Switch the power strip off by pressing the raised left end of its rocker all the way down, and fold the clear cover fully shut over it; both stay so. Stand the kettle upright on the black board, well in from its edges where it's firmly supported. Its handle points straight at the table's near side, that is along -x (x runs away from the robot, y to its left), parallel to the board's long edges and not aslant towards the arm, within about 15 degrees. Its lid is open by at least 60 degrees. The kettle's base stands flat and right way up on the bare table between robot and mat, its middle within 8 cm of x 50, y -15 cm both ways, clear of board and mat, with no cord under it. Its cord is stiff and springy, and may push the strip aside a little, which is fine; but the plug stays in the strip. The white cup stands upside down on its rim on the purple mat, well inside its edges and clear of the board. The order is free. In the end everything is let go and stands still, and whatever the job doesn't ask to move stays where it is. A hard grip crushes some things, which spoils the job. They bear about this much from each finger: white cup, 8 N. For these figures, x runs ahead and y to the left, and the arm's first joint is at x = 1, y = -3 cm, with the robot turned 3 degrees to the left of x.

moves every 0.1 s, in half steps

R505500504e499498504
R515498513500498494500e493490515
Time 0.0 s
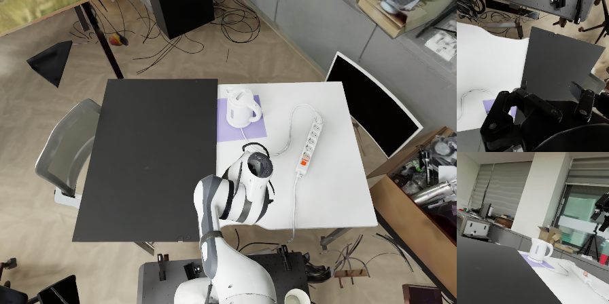C563 R490754342470594516406474480088e502670214

R536494528500496487500e486478535
R561490549500492479500e477464559
R588486572499488470500e468450588
R611486591497484463500e462440620
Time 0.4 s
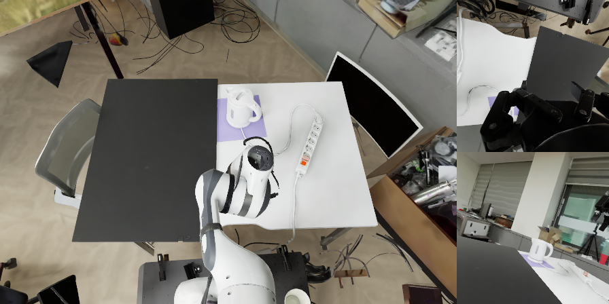C563 R497753347477596516405481477088e500667220

R627492610495478459500e462436651
R638500624491474455500e466438678
R648510638486470454500e473446702
R655522649481464455500e485460723
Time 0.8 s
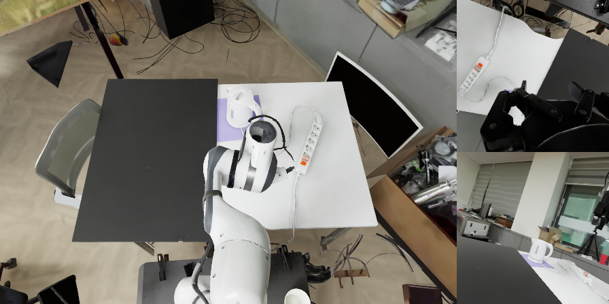C563 R515752361496599511406500465088e496660239

R658538657478460458500e499478737
R662556662474456460500e514500744
R663576663473454464500e532524744
R660596661472452468500e547548739
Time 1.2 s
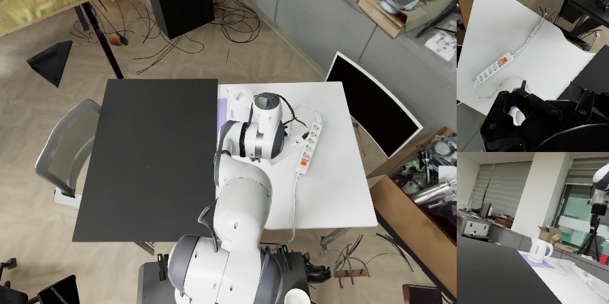C563 R537760380515599501417513446088e497658269

R657612655472450474500e563572726
R652628646473450480500e575592709
R646638634474452484500e584608689
R638646619476456488500e590620667
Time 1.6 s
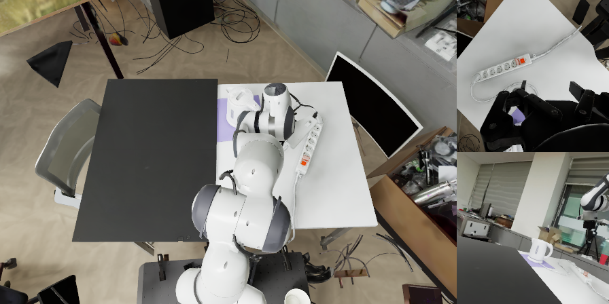C563 R558779396526596491434511426088e506669297

R630648604480458493500e592628643
R618644589481462497500e588630619
R606634576486466498500e582626595
R593620563489470501500e573618575
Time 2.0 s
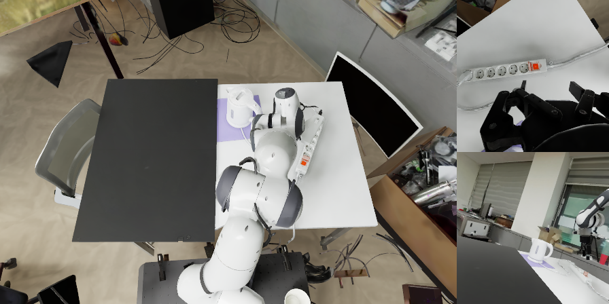C563 R574801405530594485449503414088e517685314

R577602552492476501500e562602557
R560578543494480500500e547584540
R543548536498486499500e533560526
R527522530501490498500e521536515
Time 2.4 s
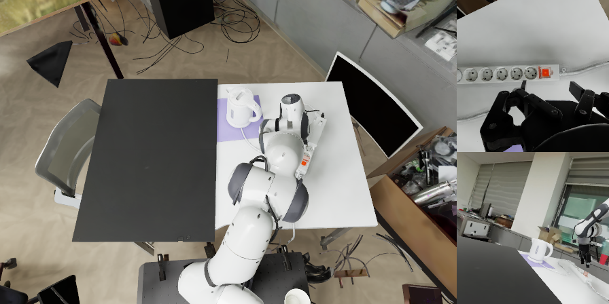C563 R581814408530594483456498410088e523696320

R517502527503494500500
R512492523
R510490519
R510494513
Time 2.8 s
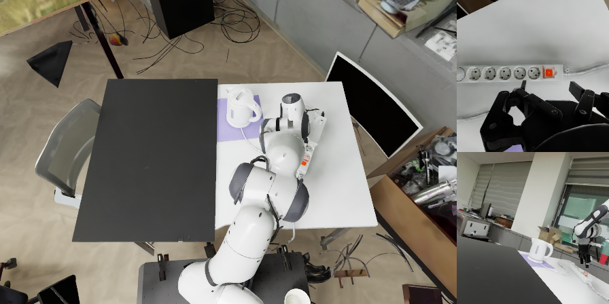C563 R582814410531594485457499410088e524698320

R509496511
R509498508
R506500505
R503500503
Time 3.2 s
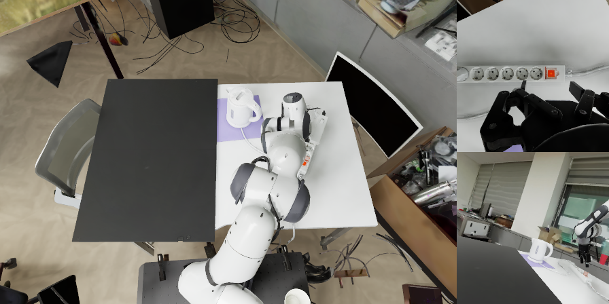C563 R583814411531594486458500409088e525698320

hold
hold
hold
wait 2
R502502488498500499460
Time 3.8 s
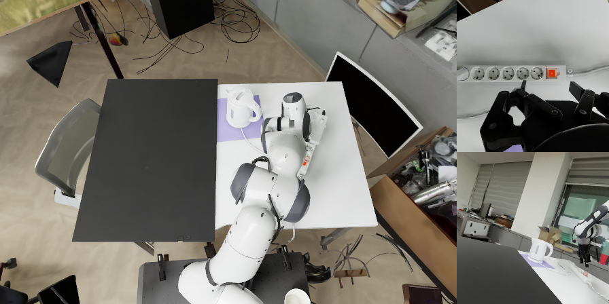C563 R583814411531594486458500409087e525699320

R504506480498498499460
R506508471498498499460
R507512464500498500460
R508512460500498500460
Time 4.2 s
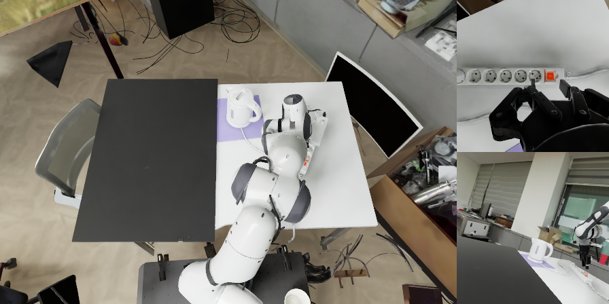C563 R585816409531594484458499409051e526699320

R508510460503498500460
R504512461503496500460
R502512463503496500464
R500522469503498500474
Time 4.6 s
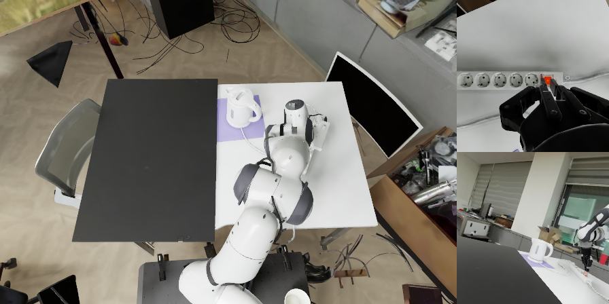C563 R586819405531594484459498409012e527699319

R499530473503498500484
R498538480503498500493
R499542486
R501538490
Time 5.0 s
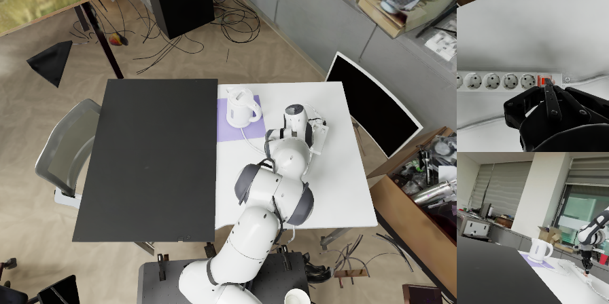C563 R586824403530594484460497408000e528699320

R501536493
R501530496
R503524497
R504522498505502497500
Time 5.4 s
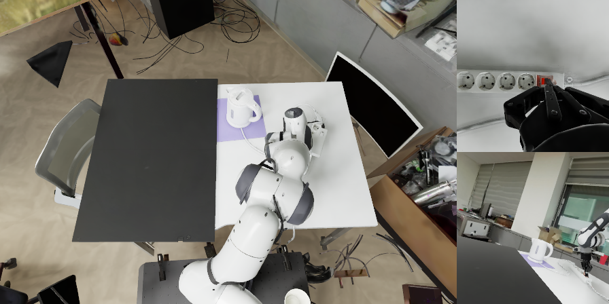C563 R586828403530594484461497408000e528701320

R503522500505502497500
R504528498505504497500
R503528497504504495500
R503528497503504497500
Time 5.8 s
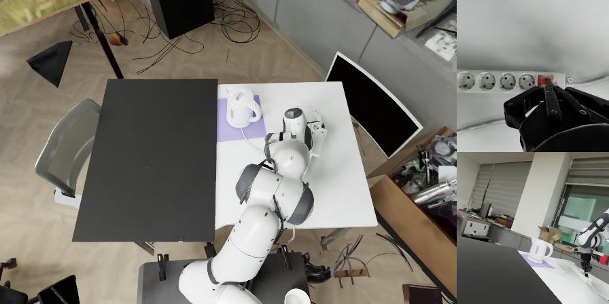C563 R586828403531594485461498408000e528701320

R503528497
R503528497
R503528497
R503528497
R503528497
R503528497
R503528497
R503502497
R503478497
R503452497
R503428497
R510428513
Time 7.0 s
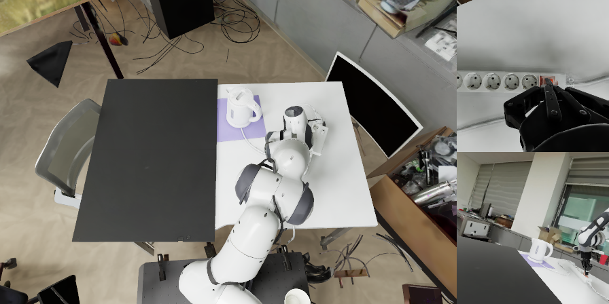C563 R587824404532594486461500408000e528700320

R513440524
R515470538
R515496547
R507528535
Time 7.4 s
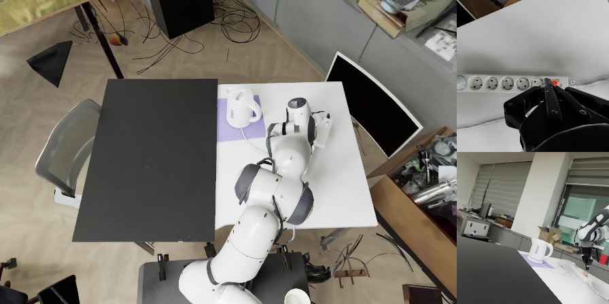C563 R591818409533593486461500408000e528701320

R499552520
R488552495
R481538479
R477520468
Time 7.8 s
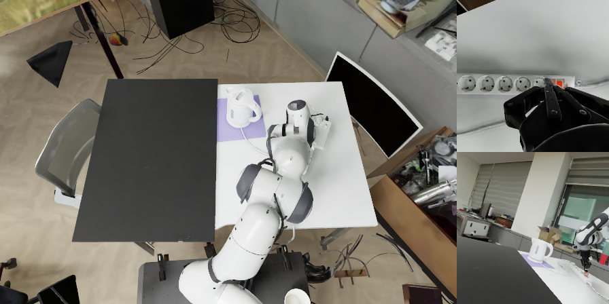C563 R590824409532593484461498408000e529705322

R475508461
R475502458
R476498451506502500500
R477492447506504500500
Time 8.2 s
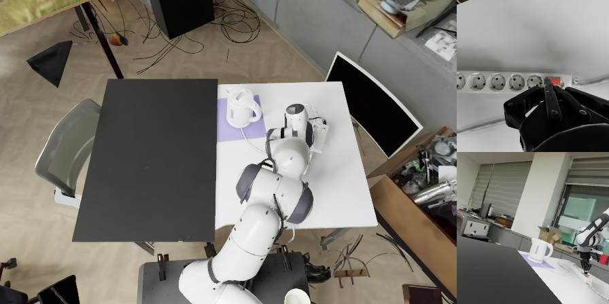C563 R588827406531594485461498408000e529704321

R477490444
R477466449
R478444458
R479414469
